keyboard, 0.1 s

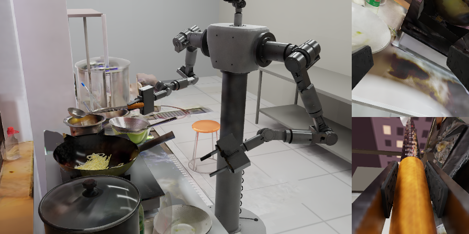R -271 675 2025, -70 9 -71, 0 99 12, 28. L 143 770 1457, -89 40 -22, -41 -50 76, 81. Base. Head -15 48. Camera 969, 0 34 94, 100 0 0

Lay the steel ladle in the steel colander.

R> d2 f6 w28 e1 x28 L> a17 r11 i5 j1 x1
